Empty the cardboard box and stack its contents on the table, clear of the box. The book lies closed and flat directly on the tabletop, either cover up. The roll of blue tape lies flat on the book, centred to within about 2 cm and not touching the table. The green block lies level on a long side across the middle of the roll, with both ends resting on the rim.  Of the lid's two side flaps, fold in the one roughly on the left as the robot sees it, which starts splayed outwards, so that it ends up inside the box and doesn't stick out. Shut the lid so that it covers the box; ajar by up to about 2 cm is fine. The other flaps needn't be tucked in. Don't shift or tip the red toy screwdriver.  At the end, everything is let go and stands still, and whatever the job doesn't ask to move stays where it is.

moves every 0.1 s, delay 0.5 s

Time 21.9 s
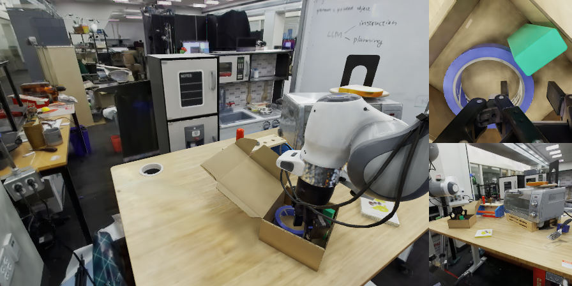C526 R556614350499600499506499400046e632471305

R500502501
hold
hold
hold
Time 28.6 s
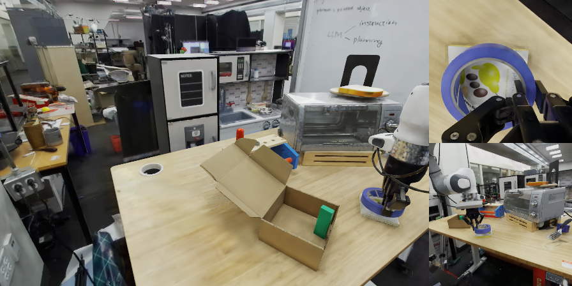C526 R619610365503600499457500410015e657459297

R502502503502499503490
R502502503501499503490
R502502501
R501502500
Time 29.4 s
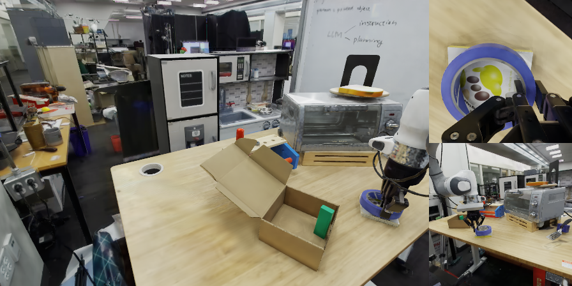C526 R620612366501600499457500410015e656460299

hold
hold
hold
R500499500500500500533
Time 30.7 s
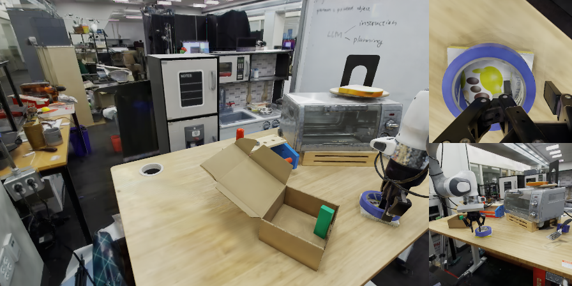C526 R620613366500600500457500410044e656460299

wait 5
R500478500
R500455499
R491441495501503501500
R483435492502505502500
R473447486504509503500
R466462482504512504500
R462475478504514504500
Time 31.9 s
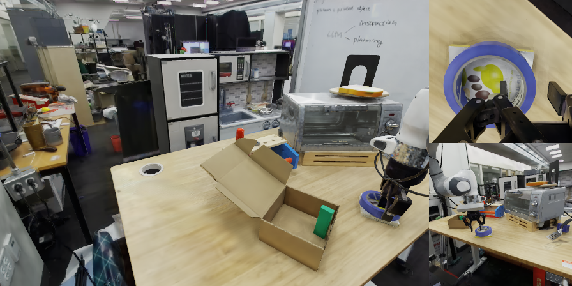C526 R620611366500600500457500409048e657459297

R460485476503514504500
R457490477503515505500
R455492479504515506500
R454496480504514506500
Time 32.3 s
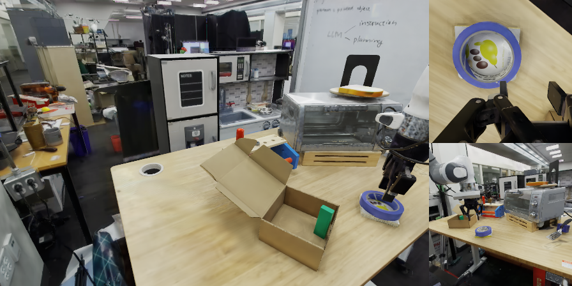C526 R613593366495600503453500412048e665456285

R453499480504514506500
R456501481503512506500
R466504486502509504500
R471507489502508503500
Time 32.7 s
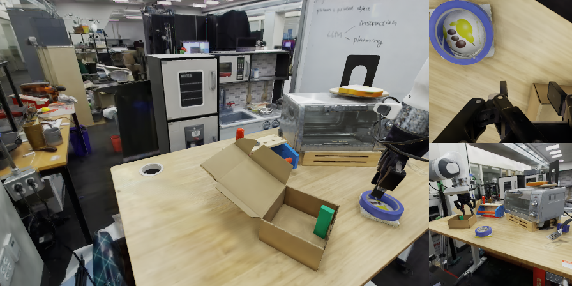C526 R601587361491599508443502418048e667456280

R474508492502507502500
R474508494502507502500
R476508495502506502500
R478507497501505501500
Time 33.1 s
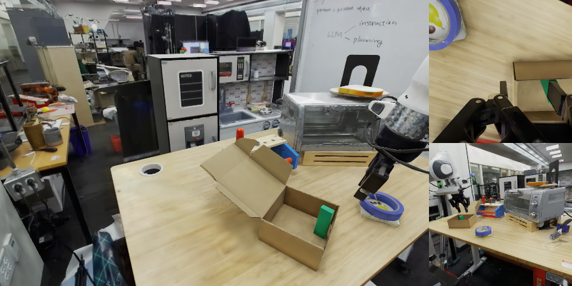C526 R588585355486598514434501425048e665456278

R481507499501504501500
R483506500501504501500
R484506500501503501500
R485506500501503501500
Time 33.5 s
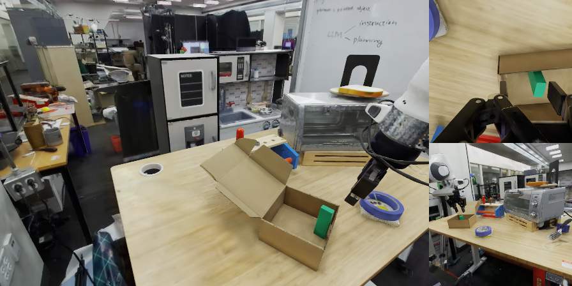C526 R581585352484597517430500429048e663456278

R485506500501503500500
R488506501
R491506501
R493506502
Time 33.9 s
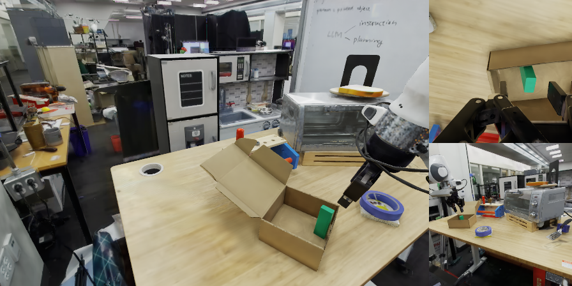C526 R577586351483597518428500431048e661456279

R494506503
R494505503
R494505503
R495505502
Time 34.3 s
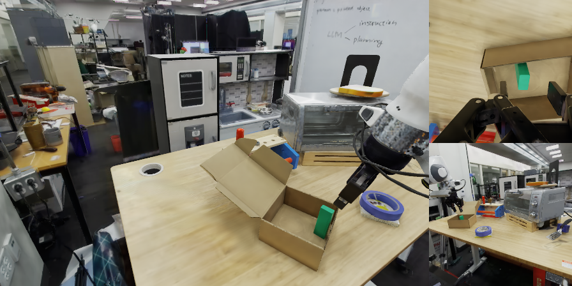C526 R575586350483597519427500432048e660456280

R496504501
R498502501
hold
hold
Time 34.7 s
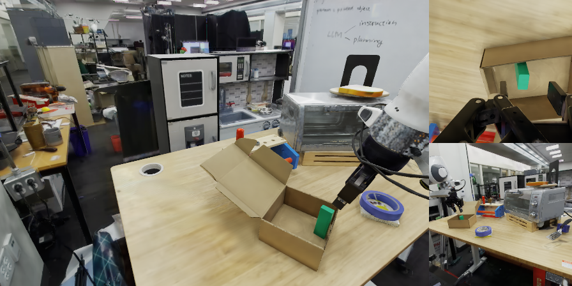C526 R574586350483597519426500433048e660456281

hold
hold
hold
hold
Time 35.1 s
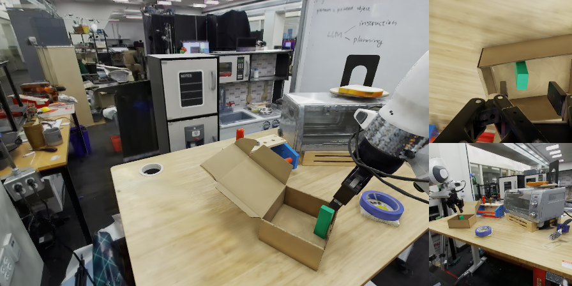C526 R573588350483597519426500433048e658457282

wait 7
R502500499
R502501499
R502501499
R502501499
R502501499
hold
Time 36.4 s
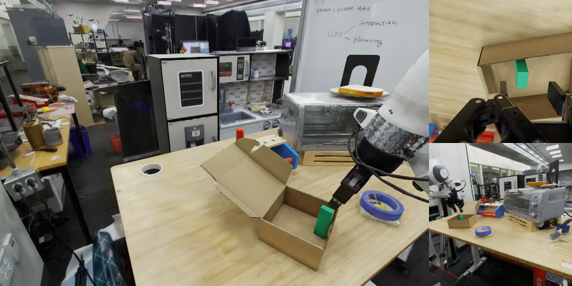C526 R573587351483597519426500433048e658457282

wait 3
R498510502500498500500
R496519504500496500500
R495522505500496501500
R494526506499497501500
R493525506
R493523507
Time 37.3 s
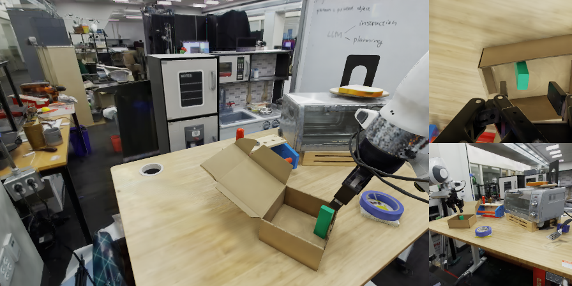C526 R573587350483597519426501433048e658457282

R492517506
R492514507
R491512507
R491513508
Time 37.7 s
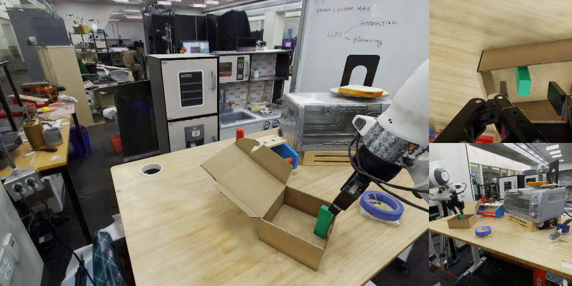C526 R573592351483597519428501431048e656457285

R491514508
R491515508
R491513508
R491510508
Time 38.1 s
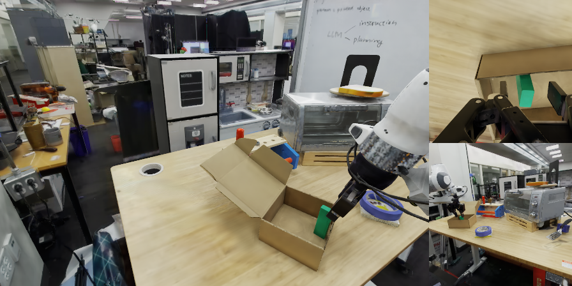C526 R573596351483597519429501430048e654458289

R492507507
R492505507
R493504506
R493504506
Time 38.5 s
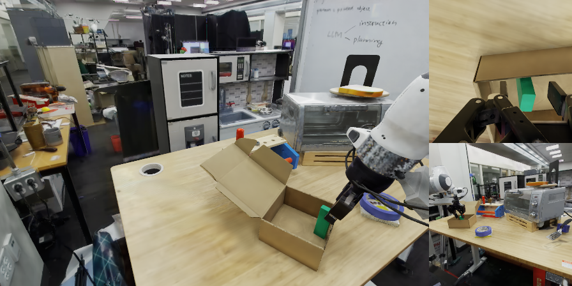C526 R573598351483597519429501430048e652459291

R494505505
R496504503
R497503501
hold
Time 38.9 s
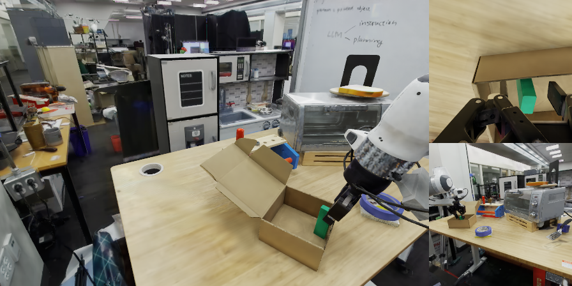C526 R572599351483597519429501430048e651459293

hold
R500498499
R501498499
R501498498
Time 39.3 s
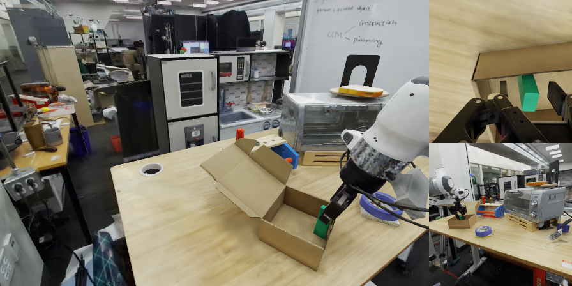C526 R571601353482597518428500430048e650460295

R501498499
R501498499
R502498499
R502498499
R502498499
R502499499
R502499499
R502500499
R502500499
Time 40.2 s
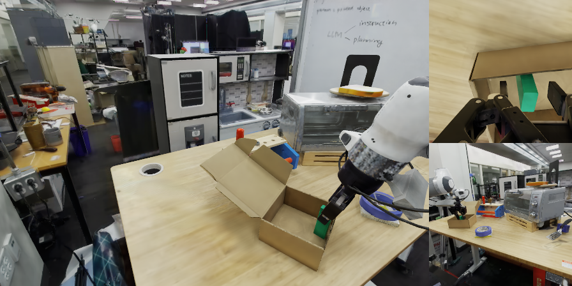C526 R570601353482597518428500430048e649460295

R502501498
R502501499
hold
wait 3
R500500500500500500460
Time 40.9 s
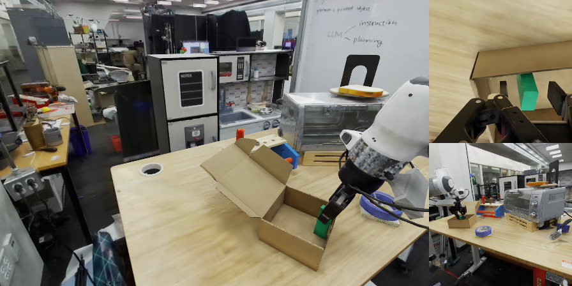C526 R570601353482597519428500430048e650460295

R500500500500500500460
R500500500500500500460
R500500500500500500464
R500500500500500500472
R500500500500500500481
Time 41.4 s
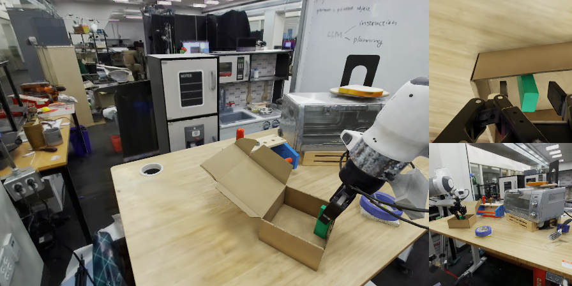C526 R571601353482597518428500430047e650460295

R500500500500500500485
R500500500500500500485
R500500500500500500485
hold
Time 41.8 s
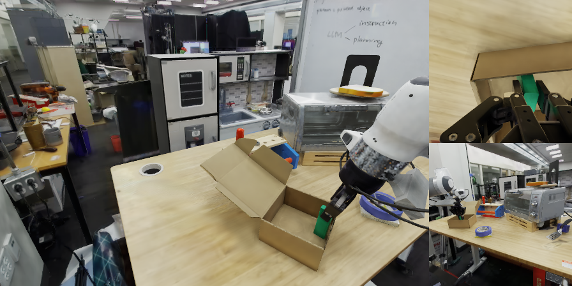C526 R571601353482597518428500430017e650460295

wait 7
R498489500
R497478501
R496455501
R496437499
R500435499501495495490
R504441499501492492490
R511464500501488487490
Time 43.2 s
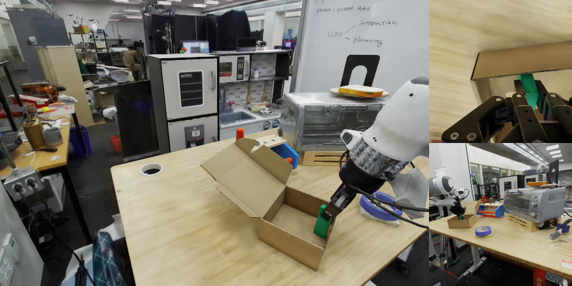C526 R570600353482596519428500431015e651460293

R516484503501484483490
R518497505501482479490
R518503509502480477490
R517504511503480477490
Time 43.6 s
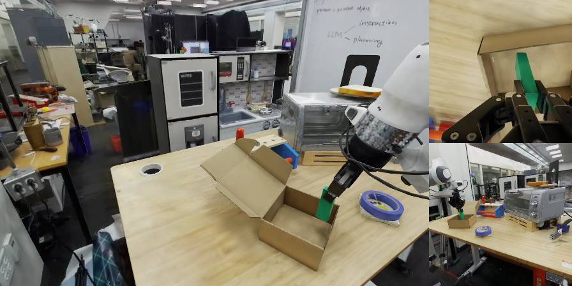C526 R570585354483597520428501431015e657457285

R516504513503480477490
R516505514502480477490
R516505515502480477490
R516504516502480477490
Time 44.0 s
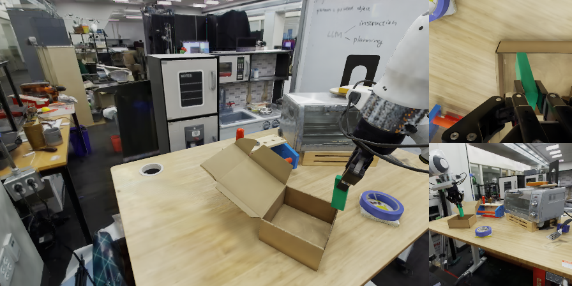C526 R576578354496598520438513422015e661456279

R516504516502480476490
R515504515502480476490
R515504515501480476490
R514504514501480477490
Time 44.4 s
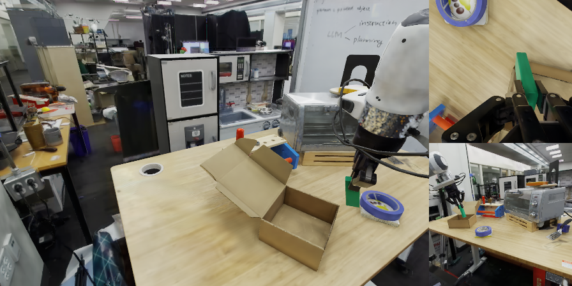C526 R583578355514596525458528414015e660456280

R514504514501480477490
R514504514501480476490
R514505513501480476490
R513506512501480476490
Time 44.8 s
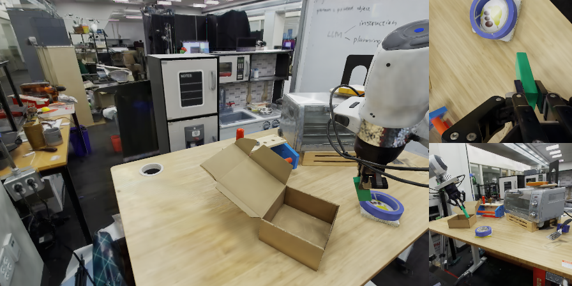C526 R590579357530590532482538409015e657457282

R513508511502480476490
R515510510502480476490
R516512509501480476490
R517513509501480476490
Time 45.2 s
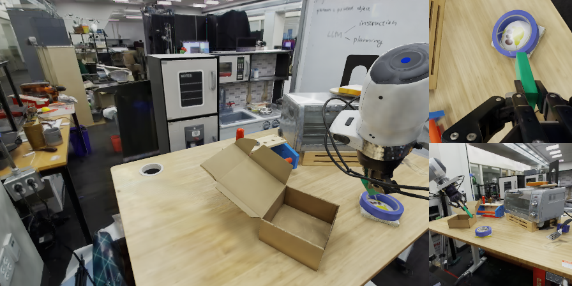C526 R597580360543581541507542410015e655458284

R517514509501480476490
R517515509501480476490
R516516508501481476490
R516517508501481476490
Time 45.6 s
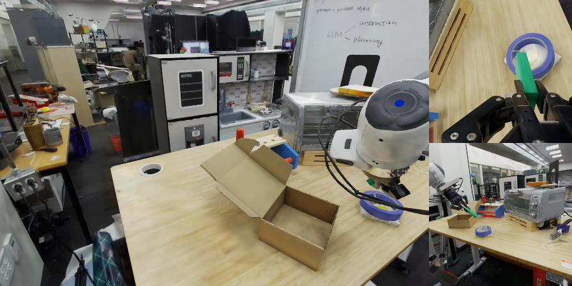C526 R603581363552568552533540415015e651458287

R516518508501480476490
R515519508501480476490
R516519508502480476490
R515520508502481476490
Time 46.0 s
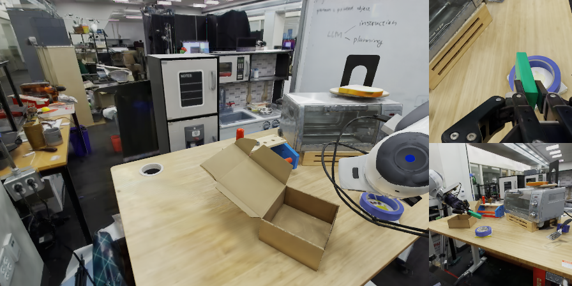C526 R610584366555554563556533424015e648460290

R515521508501481476490
R509525506500486482490
R503527504499491488490
R498526503499495493490
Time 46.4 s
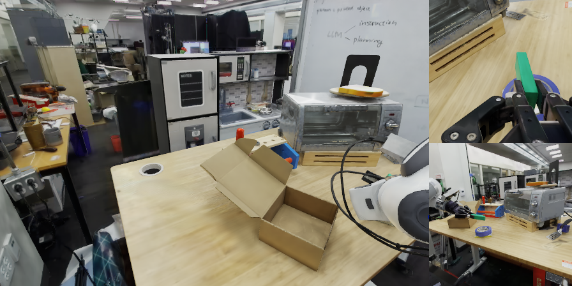C526 R617589368553540575575520436015e644462294

R495524503500497496490
R493521503
R492520504
R492519504
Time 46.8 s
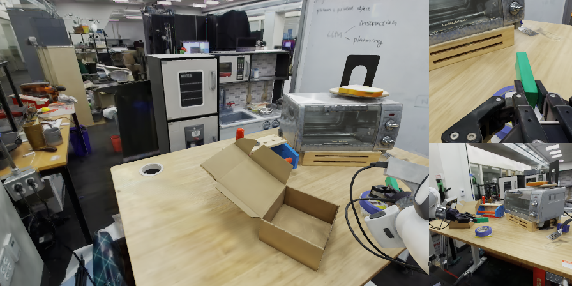C526 R623594369547528584586505450015e639465300

R493518504
R494518504500498500490
R494516504
R494513503
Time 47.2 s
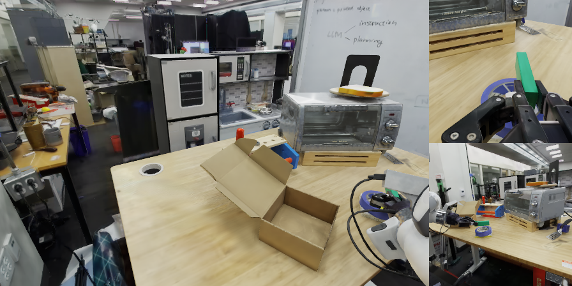C526 R624598369546526585588500452015e635468304

R493511503
R493509503
R493508503
R493508503
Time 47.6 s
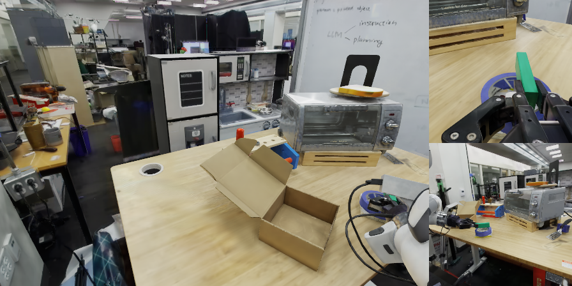C526 R624601370546526585588500453015e633470306

R493507503
R495507502
R497506501
R498503501
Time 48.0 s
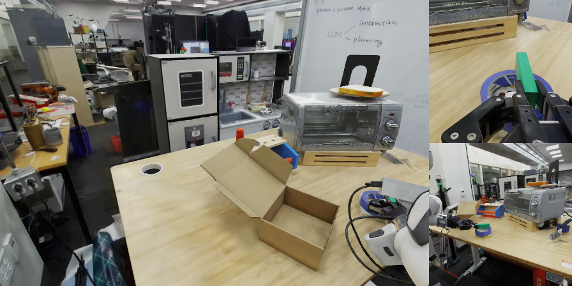C526 R624603370545526585588500453015e632471307

R499501500
hold
hold
hold
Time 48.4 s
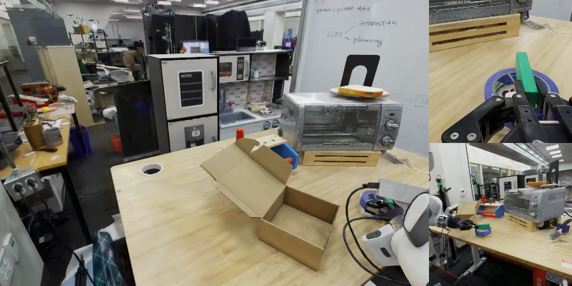C526 R622604370545526586589500454015e631472308

R501499499500500500529
R501499499500500500529
R501499499500500500528
R501499500500500500520
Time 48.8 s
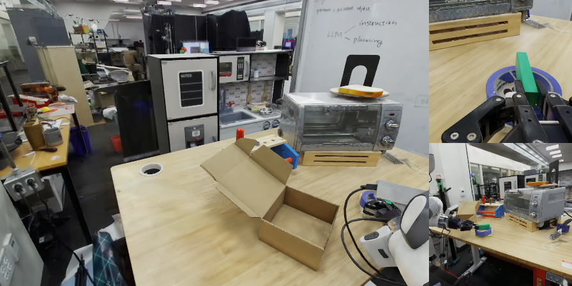C526 R622605370545526586589500454015e630473309

R501499500500500500512
hold
hold
hold
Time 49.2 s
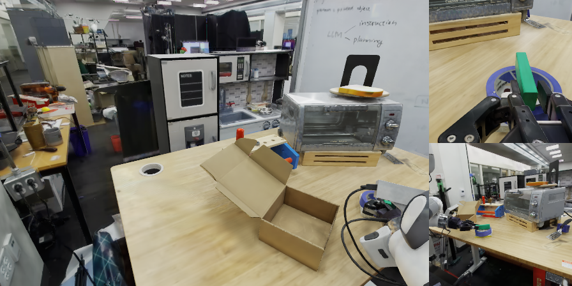C526 R622605370545526586589500454028e630473309

hold
hold
hold
hold
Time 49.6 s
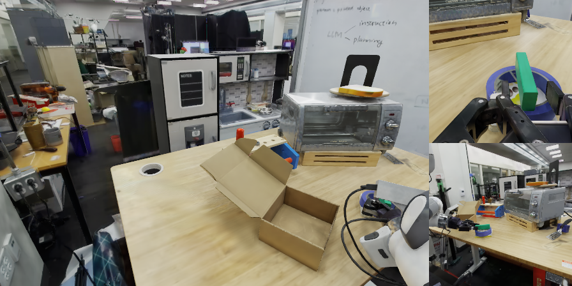C526 R622605370545526586589500454044e631473308

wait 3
R495489490
R490479480500501500500
R489458476499505503500
R490440476499508505500
R488437481498512508500
R487442485498515510500
R483462487496518513500
R478479488495519514500
R473492490494521516500
R469499491494522516500
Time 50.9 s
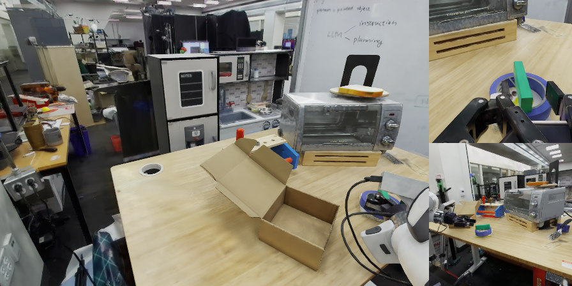C526 R619595366548526584586505449044e635468301

R468501491494522516500
R468502492495523517500
R469503493496525516500
R470504494496525516500
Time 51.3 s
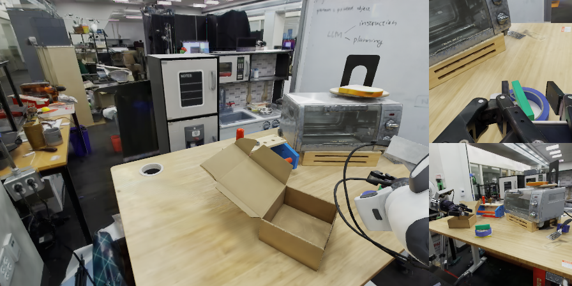C526 R615581362557532575575517436044e643461291

R470504494496526516500
R470504494496526516500
R469503493496526516500
R469502493495526516500
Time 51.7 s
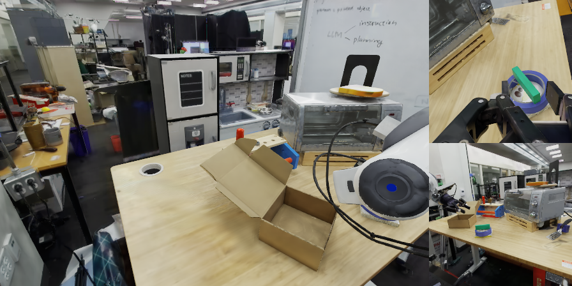C526 R607578360564545563557527423044e643461291

R468502492495525516500
R468501492495525515500
R465501492495525515500
R462502491495525516500
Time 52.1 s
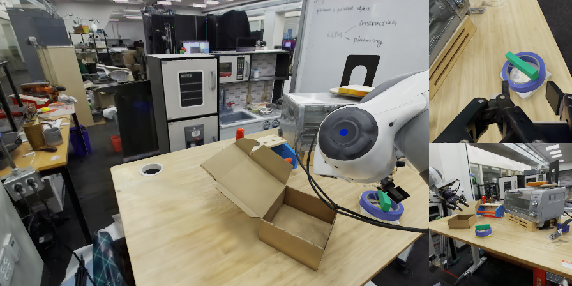C526 R599577359567557548533534412044e642463294

R456503490495525516500
R450504490495524515500
R460506492495518511500
R458508492495516509500
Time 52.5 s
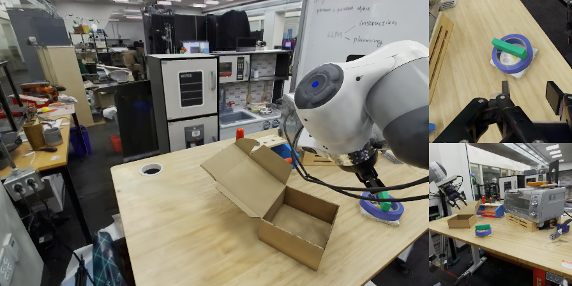C526 R591575357564570532506537407044e641463296

R455509491495515509500
R454509490495514509500
R448508489495514509500
R445509488495514509500
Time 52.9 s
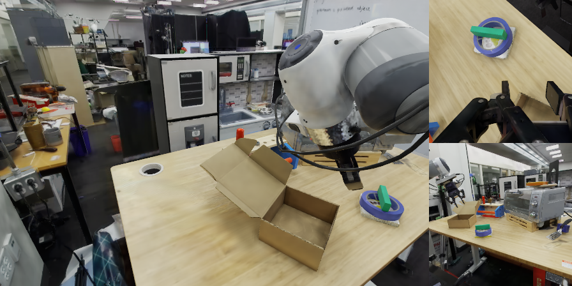C526 R580574355557580518480535408044e639465299

R442509487495514510500
R454509490495511507500
R453509490495511507500
R451509490495512508500
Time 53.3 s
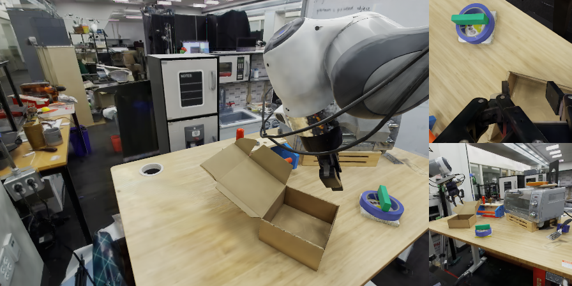C526 R570574353551585510465532412044e636467302

R445509488495513509500
R454509490495511507500
R452511490495510507500
R450513490495509507500
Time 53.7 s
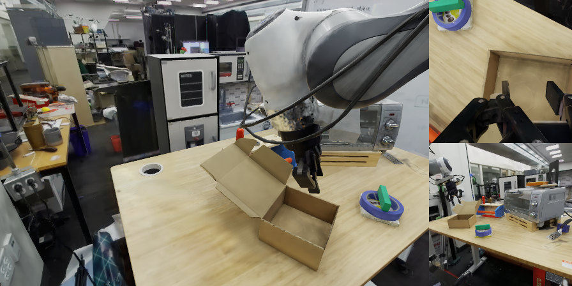C526 R557575351544589505453528416044e631471305

R447514490495509507500
R454513491495508506500
R458514492495506504500
R463515494495504502500
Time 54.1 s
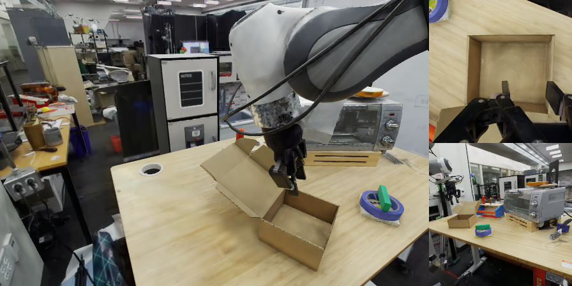C526 R546575349538592501443524421044e627475307

R466514494495503501500
R471513494495502500500
R476512495496502499500
R481511497496502499500
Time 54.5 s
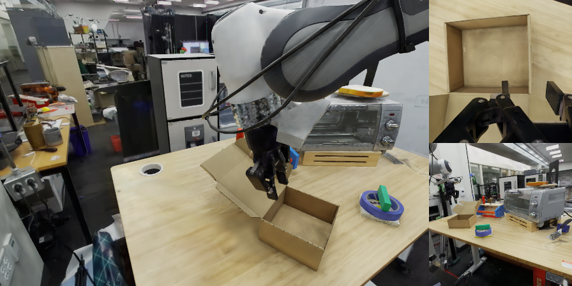C526 R535576347533594498437521425044e621480309

R484510498497502499500
R486509499497502499500
R487509500497501499500
R487509500497501498500
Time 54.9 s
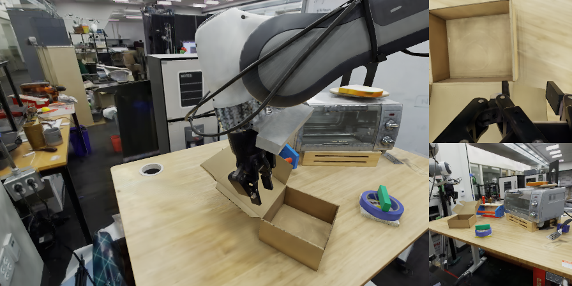C526 R526579345531595497436518425044e617485310

R490508500497501498500
R492508500498501498500
R495508501
R497507501
